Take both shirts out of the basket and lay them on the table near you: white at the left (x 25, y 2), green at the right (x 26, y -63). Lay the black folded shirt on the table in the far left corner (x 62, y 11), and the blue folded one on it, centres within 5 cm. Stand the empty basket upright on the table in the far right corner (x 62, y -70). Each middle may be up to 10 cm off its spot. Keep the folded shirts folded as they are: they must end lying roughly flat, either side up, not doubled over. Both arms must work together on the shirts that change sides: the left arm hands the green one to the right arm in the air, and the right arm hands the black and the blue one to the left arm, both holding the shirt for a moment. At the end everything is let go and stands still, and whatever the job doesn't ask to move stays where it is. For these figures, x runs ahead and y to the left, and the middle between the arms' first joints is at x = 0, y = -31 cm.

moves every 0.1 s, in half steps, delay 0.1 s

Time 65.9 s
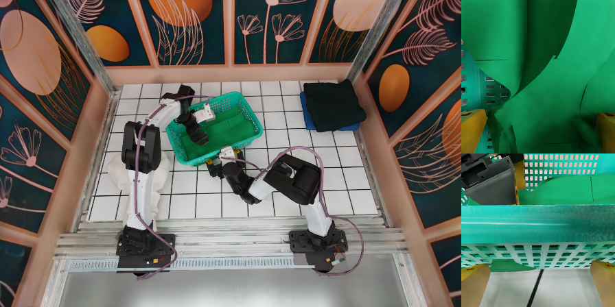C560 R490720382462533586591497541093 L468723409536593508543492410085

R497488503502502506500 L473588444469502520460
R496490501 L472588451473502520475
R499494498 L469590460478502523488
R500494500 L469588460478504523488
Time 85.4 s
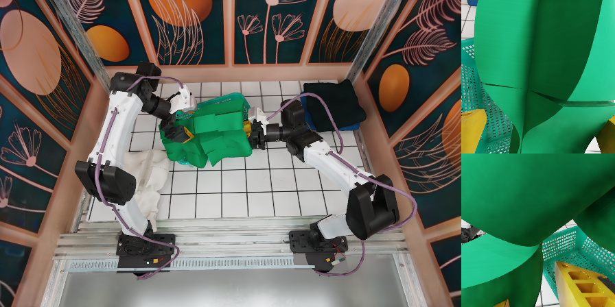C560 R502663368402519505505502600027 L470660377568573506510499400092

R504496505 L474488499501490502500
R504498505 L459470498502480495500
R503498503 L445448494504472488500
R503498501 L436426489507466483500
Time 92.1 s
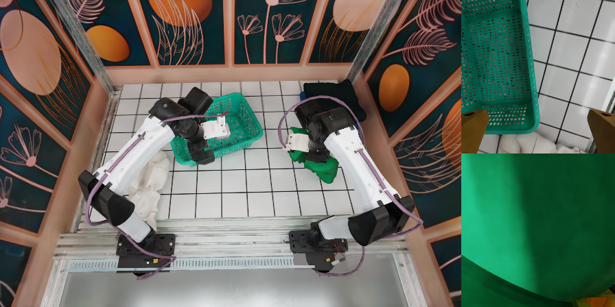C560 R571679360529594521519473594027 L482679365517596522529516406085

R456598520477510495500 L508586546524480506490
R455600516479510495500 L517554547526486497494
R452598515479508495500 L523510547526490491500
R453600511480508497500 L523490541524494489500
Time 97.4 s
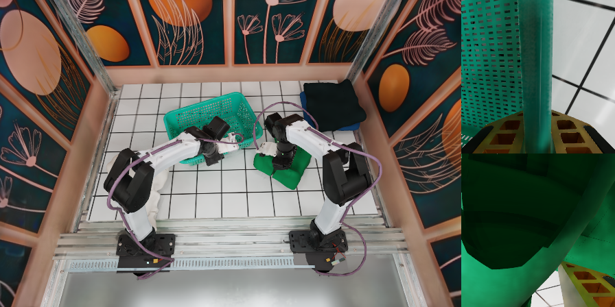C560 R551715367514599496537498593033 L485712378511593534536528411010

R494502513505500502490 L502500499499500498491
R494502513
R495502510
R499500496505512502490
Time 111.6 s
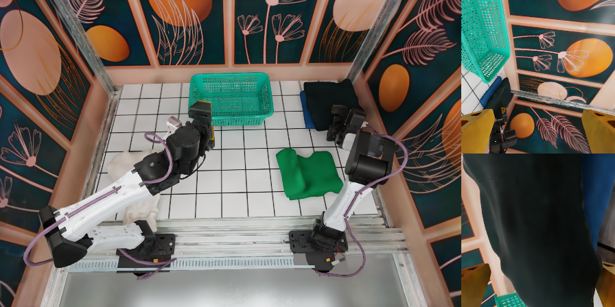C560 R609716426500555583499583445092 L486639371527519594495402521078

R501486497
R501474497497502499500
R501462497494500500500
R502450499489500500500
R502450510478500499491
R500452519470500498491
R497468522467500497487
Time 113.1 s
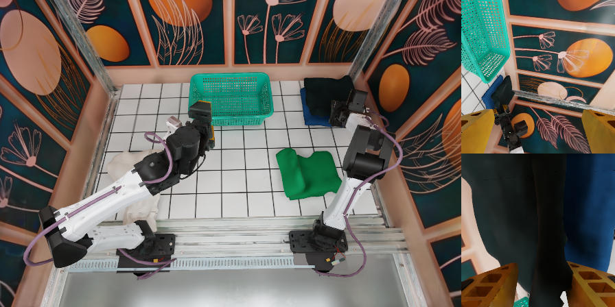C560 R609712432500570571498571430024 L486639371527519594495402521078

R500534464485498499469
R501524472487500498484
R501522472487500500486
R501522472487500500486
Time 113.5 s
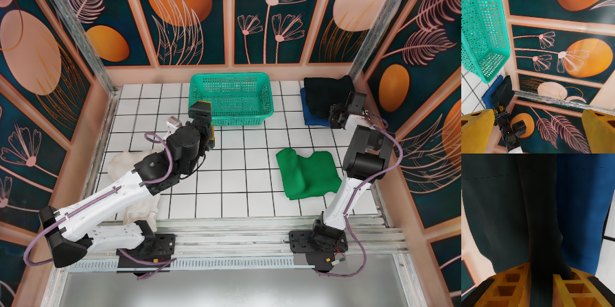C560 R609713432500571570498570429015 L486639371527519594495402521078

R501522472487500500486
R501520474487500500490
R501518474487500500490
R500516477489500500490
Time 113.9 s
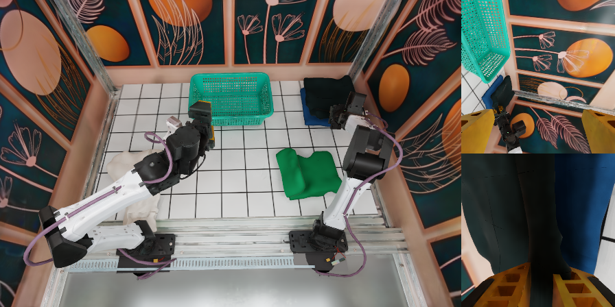C560 R609714432500571570499570429015 L486639371527519594495402521078

R498516477490500502490
R498514482490500502490
R496514484491500503490
R498512488492500503490
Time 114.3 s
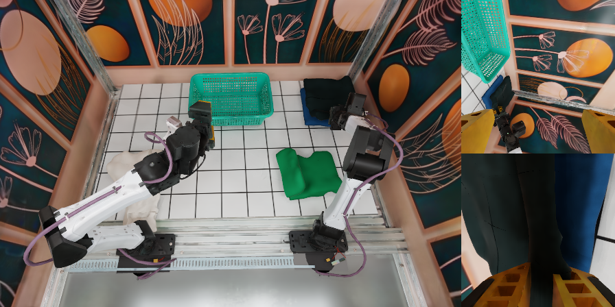C560 R609714430500572569500569428015 L486639371527519594495402521078

R498512490492500503490
R499510492
R498510494
R498508494
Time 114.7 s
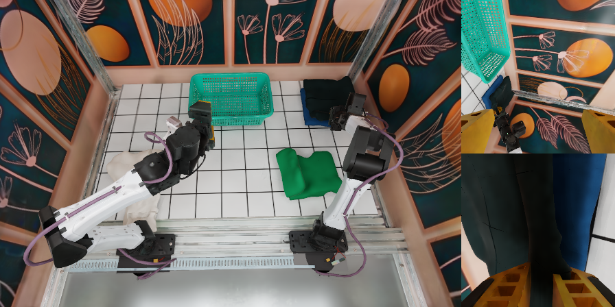C560 R609715429500573568500568427015 L486639371527519594495402521078

R499508496
R499506496
R499506496
R499506498
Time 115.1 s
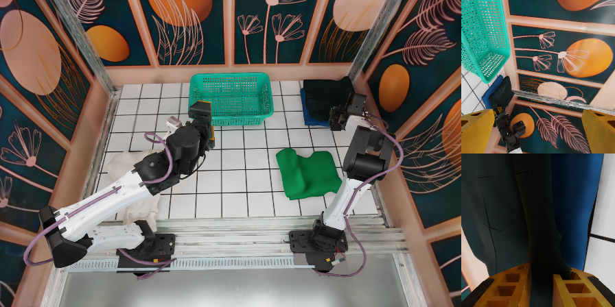C560 R609715429500574568499568426015 L486639371527519594495402521078

R499506498
R499506498
R499486503511500500490
R499466509522500501490
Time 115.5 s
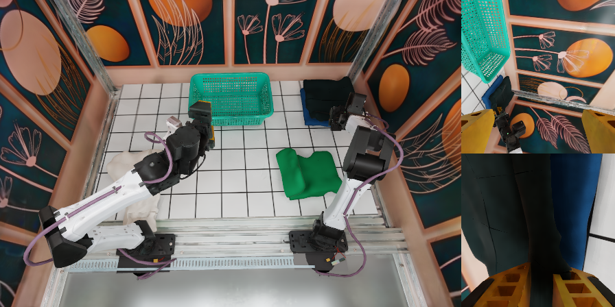C560 R609715429500574568499568426015 L486639371528519594495402521078

R497440514532500499490
R494412525540500500490
R491384539549500499490
R489354553557498499490
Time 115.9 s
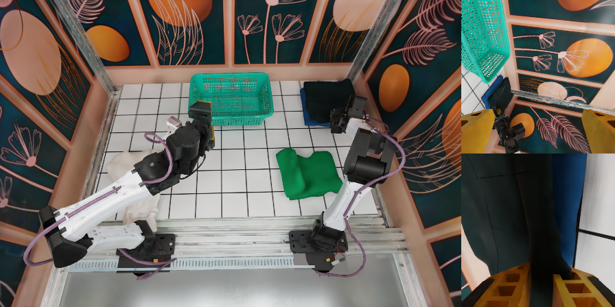C560 R608714425500573568498568427015 L486639371528519594495402521078

R489324564565498498490
R489298570573498497490
R486278569577498496490
R481266566579496495490
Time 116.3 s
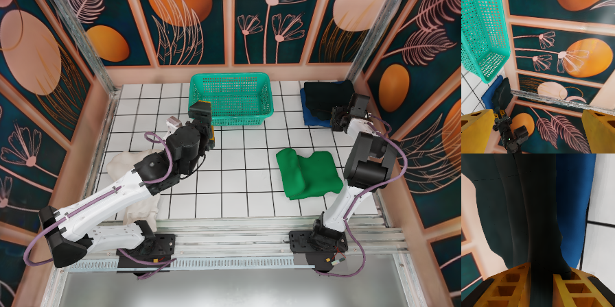C560 R608703426501567575496575434015 L486639371528519594495402521078

R475256560577496496490
R470244553577494496490
R458236543576492494490
R448230527576490494490
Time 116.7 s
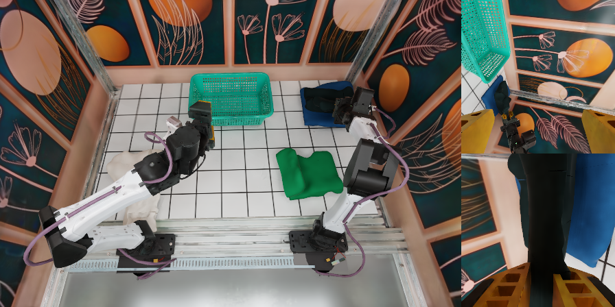C560 R605689427502558581496581442015 L486639371528519594495402521078

R427246503571488496490
R410262486567486497490
R396290470563484498490
R388318455559484500490
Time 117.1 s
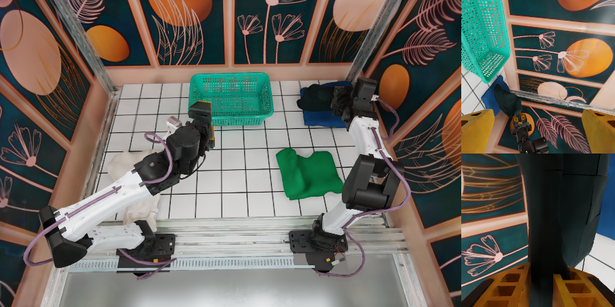C560 R591667421495546588500589454015 L486639371528519594495402521078

R387346445551486501490
R390354444549488501490
R391352446552488503490
R392350448553490504490
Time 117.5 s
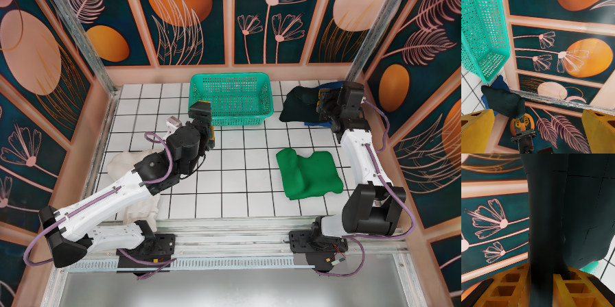C560 R574663410487545588504589455015 L486639371528519594495402521078

R388354455553492506490
R386360460551494507490
R385370469548498510490
R387374475547500513490
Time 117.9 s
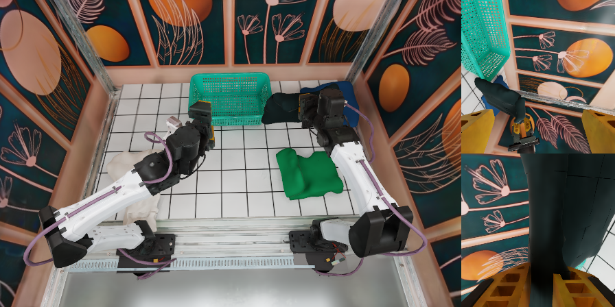C560 R554659400480543588512590458015 L486639371528519594495402521078

R388376483547504517490
R388374489548506521490
R384372497547508525490
R381372507546508528490
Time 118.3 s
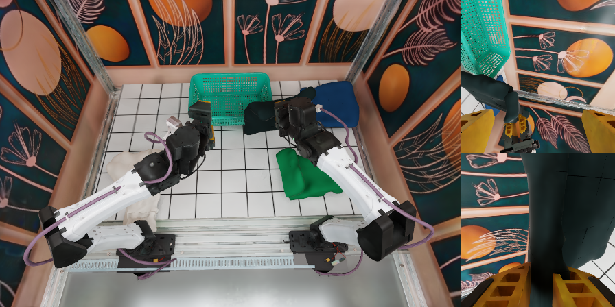C560 R534660393477544587520589460015 L486639371528519594495402521078

R377364512546510532490
R376358511545510537490
R392356513545510541490
R409360514543510542490
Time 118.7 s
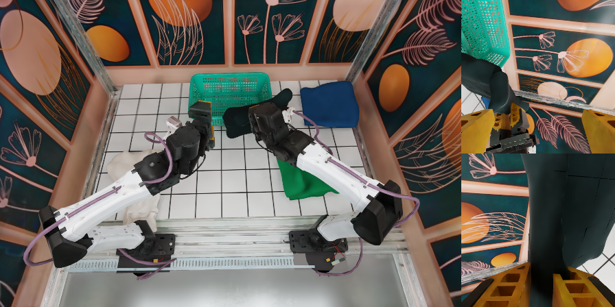C560 R514660390475544587526589463015 L486639371528519594495402521078

R445364520540512545490
R468366522540512545490
R480368522538510546490
R480368522538508546490
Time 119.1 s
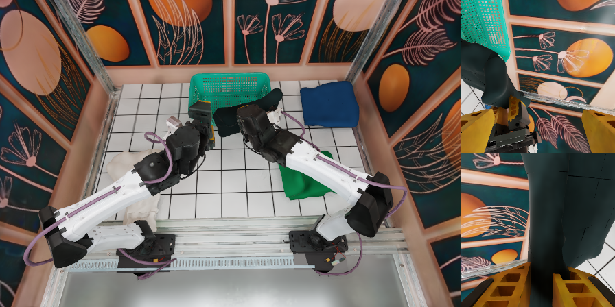C560 R510660390478542588526589464015 L486639371528519594495402521078

R478368521538506546490
R476370521538506546490
R475376520535504545490
R476392517531502540490
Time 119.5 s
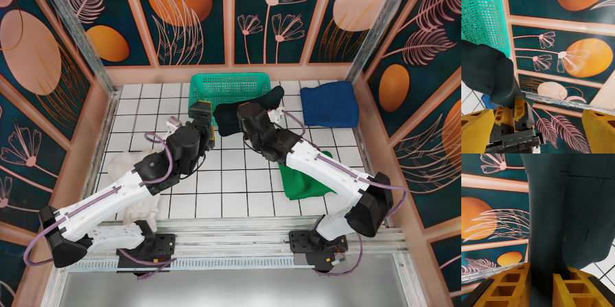C560 R510653391477536590520593468015 L486639371528519594495402521078

R479414514527500533490
R483432511523500528490
R486442509519500523490
R488450507518498519490
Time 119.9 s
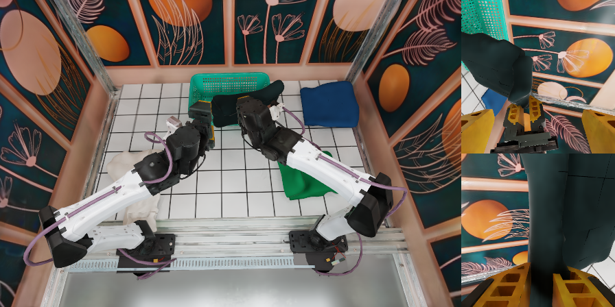C560 R509649392476531592514595472015 L486639371528519594495402521078

R490458508514498516490
R491464505512498515490
R495474504510498509490
R496482501506500506490
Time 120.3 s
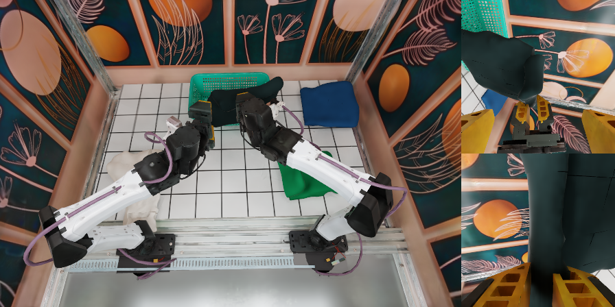C560 R507644393474524594508597477015 L486639371528519594495402521078

R498490501
hold
hold
hold
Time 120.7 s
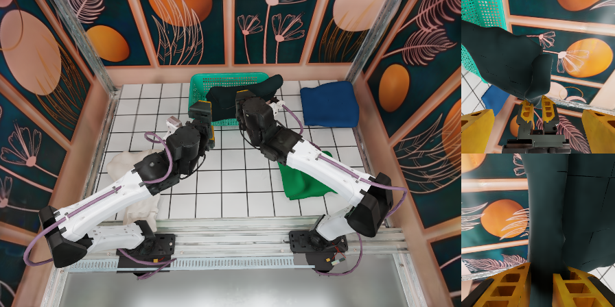C560 R507643393474522594506597479015 L486639371528519594495402521078

hold
hold
hold
hold
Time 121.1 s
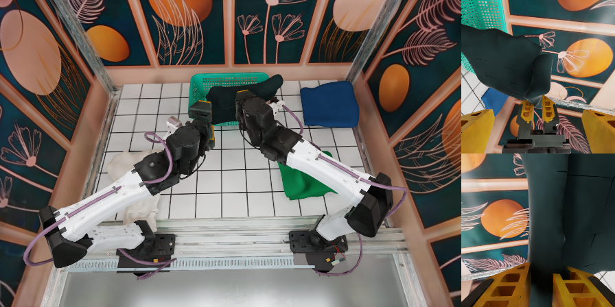C560 R507643393474522594506597479015 L486639371528519594495402521078

hold
hold
hold
hold
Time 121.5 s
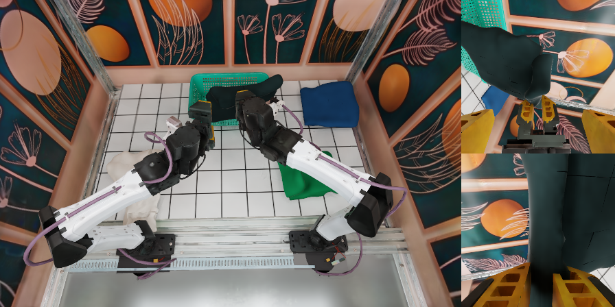C560 R507643393474522594506597479015 L486639371528519594495402521078

hold
hold
hold
hold
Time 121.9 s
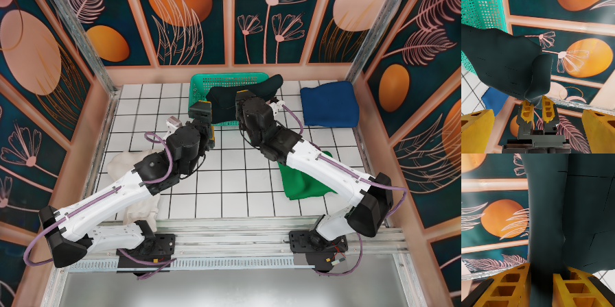C560 R507643393474522594506597479015 L486639371528519594495402521078

hold
hold
hold
hold
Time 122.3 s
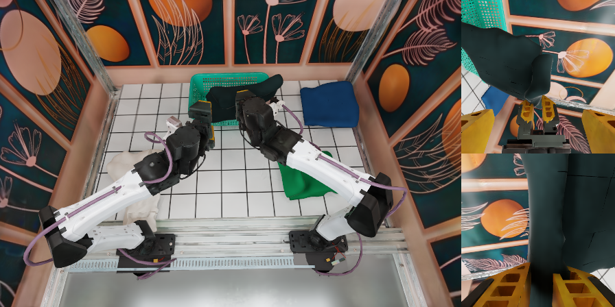C560 R507643393474522594506597479015 L486639371528519594495402521078

hold
hold
hold
hold
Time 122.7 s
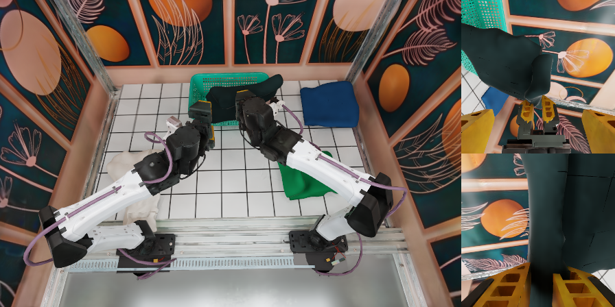C560 R507643393474522594506597479015 L486639371528519594495402521078

hold
hold
hold
hold
hold
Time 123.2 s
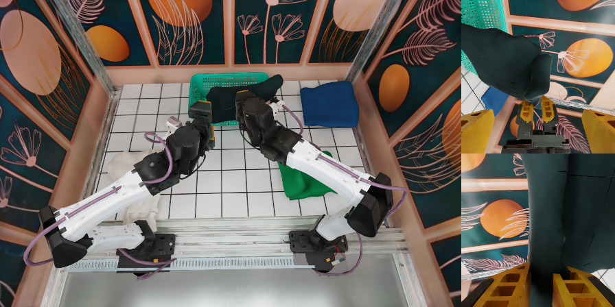C560 R507643393474523594507597478015 L486639371528519594495402521078

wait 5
L507504519
L514508538
L523512558
L528508571
L530500572503504497500
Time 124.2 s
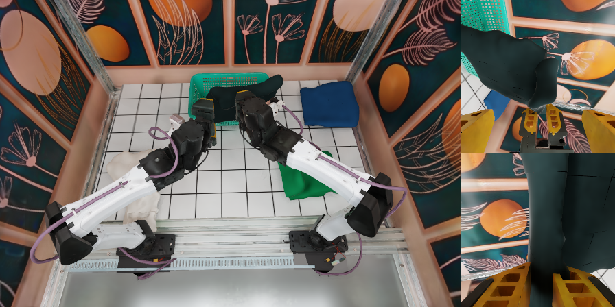C560 R507643393474523594507597478015 L488643378526522594497403524078

L532492571507504495500
L529488564509504495500
L528490560509504495500
L521488539507504495500
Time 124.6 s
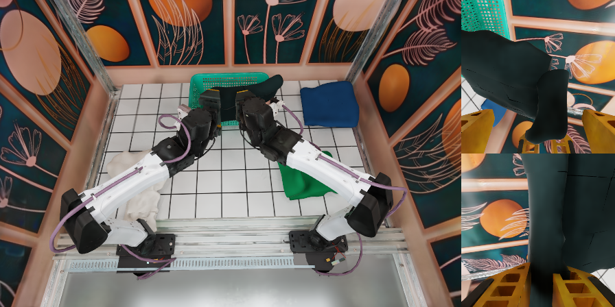C560 R507643393474523594507597478015 L491646389526522594497403524078

L513484523507504495500
L508482510507502495460
L505482509507502495460
L503484509507500495460
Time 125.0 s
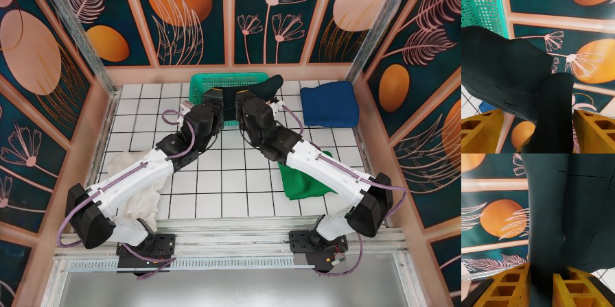C560 R507644393474523594507597478015 L492645390528522594497403523039

L503486509505500496461
L505490507504500499469
L504496505502500499486
L501498504502500499486
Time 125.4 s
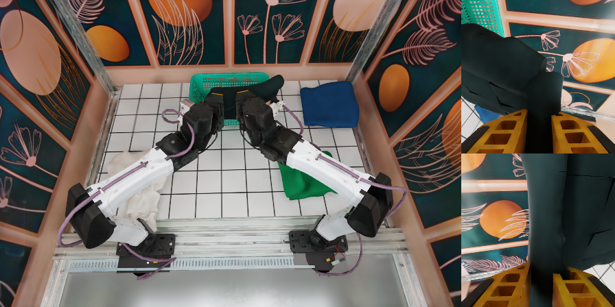C560 R508644393475523594507597478015 L493644390528520594496402522015

R496498499 L501498504502500499486
R496498499
R496500499
R495500498
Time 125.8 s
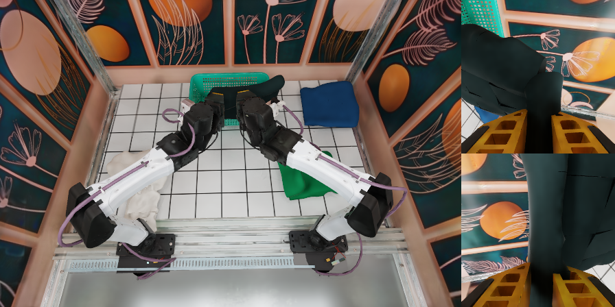C560 R508643393476523594507597478015 L493644390528519594496402521015

R495500498
R496500499
R496500499
R496500499
R495500498
R495500498
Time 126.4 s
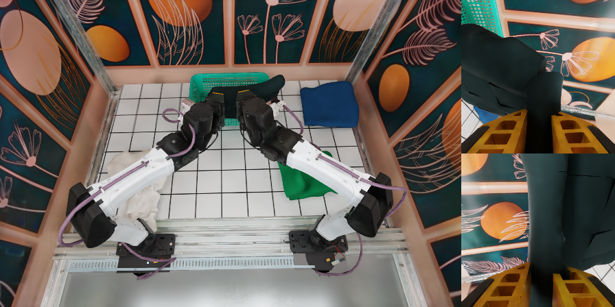C560 R508643393476522594507597479015 L493643391529519594496402521015

R495502498
R495502498
R495502498
R497502497
R497502499
R497502499
R497502499
R497502499
R497502499
R497502499
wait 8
R497502499500498500540
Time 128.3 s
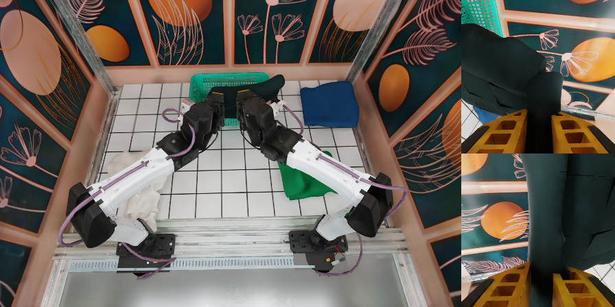C560 R508643393475522594507597479019 L493643391528519594496402521015

R497502499500498500540
R502502499500500500540
R516510509499510496522 L502494493
R519510512499512496516 L502492493
